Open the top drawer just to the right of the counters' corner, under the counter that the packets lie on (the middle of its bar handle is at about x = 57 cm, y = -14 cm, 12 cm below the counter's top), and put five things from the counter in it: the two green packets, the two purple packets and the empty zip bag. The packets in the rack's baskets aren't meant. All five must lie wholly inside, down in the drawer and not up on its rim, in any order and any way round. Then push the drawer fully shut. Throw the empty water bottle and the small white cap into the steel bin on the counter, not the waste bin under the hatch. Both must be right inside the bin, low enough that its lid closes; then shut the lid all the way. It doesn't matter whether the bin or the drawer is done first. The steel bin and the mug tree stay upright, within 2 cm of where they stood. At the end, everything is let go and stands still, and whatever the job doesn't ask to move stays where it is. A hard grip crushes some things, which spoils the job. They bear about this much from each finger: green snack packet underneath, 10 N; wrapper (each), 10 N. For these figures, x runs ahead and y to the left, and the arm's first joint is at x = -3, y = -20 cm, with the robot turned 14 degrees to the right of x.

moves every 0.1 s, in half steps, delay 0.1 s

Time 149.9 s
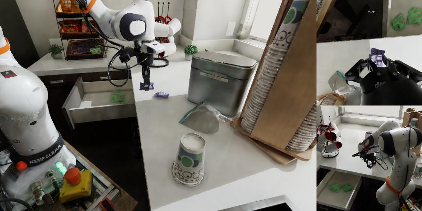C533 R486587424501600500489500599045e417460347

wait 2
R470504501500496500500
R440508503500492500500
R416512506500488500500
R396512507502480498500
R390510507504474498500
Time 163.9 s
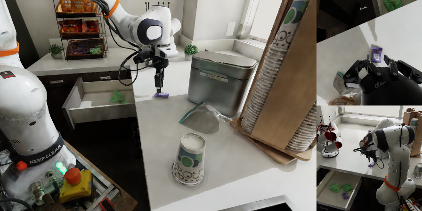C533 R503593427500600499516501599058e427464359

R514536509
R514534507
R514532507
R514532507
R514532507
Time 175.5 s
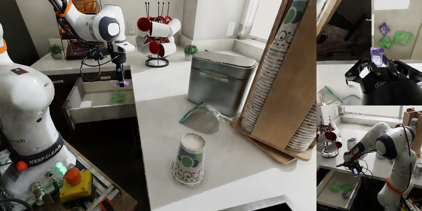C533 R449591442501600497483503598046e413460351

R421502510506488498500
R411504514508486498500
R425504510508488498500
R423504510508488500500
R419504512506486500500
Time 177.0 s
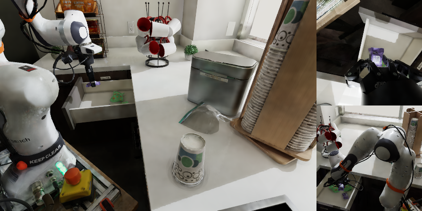C533 R406597451502600499454502589046e407461357

R453554520504488502500
R469572519504486502500
R477590517504484502500
R481576513504488502500
R485580511504492502500
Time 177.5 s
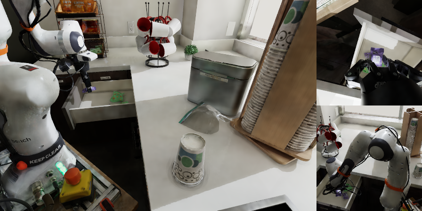C533 R400610452502600499446502584046e408464368

R489582512504494502500
R493590512504494502500
R495576512
R495578512
R495574512
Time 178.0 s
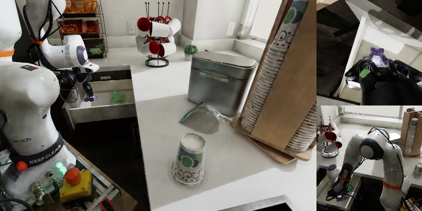C533 R400623452502600499443502582046e410470379

R493570512
R493562512
R493552512
R493538512
R494530510
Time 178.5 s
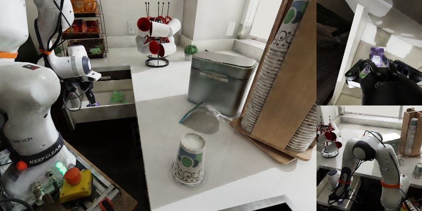C533 R399635452502600499443502582046e411476388

R494524510
R494522508
R494520508
R494520508
R494520508
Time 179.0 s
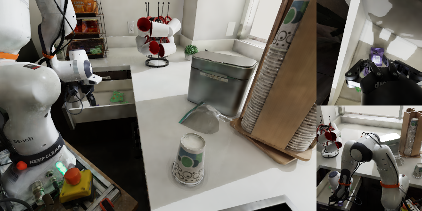C533 R399638453502600499443502582046e410478392

R496516508
R496510506
R496506506
R494502506
R494500506
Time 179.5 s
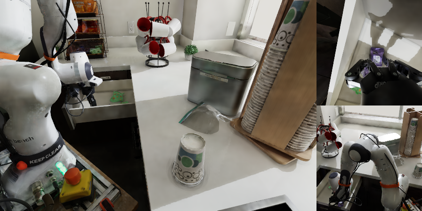C533 R400641453502600498443502582046e410480394

R494498506
R494498506
R496500502
hold
R498500496
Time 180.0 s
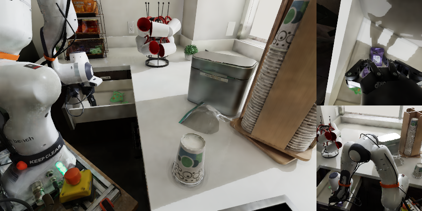C533 R399641454501600501443500582046e410480394

R498500494
R500498496
R500498496
hold
hold
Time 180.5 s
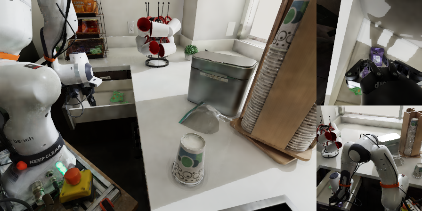C533 R399641454501600501443500582046e410480394

hold
R500496500
R500496500
R500496500
R500496500
R500496500
R500496500
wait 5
R500500500500500500514
R500500500500500500514
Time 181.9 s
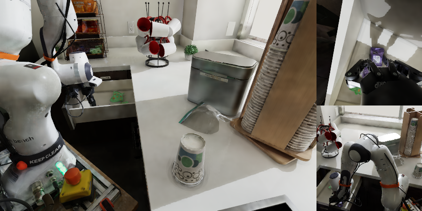C533 R399640454501600501443500582048e410480394

R500500500500500500511
hold
hold
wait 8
R506454496
R512406495
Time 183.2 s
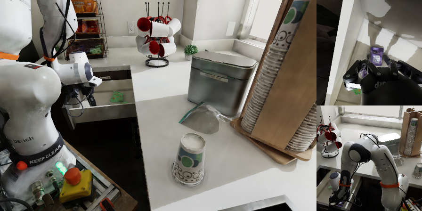C533 R399640454501600501443499582060e410478390

R535372480
R556354465
R585364444498496500500
R604382429
R614400419498494500500
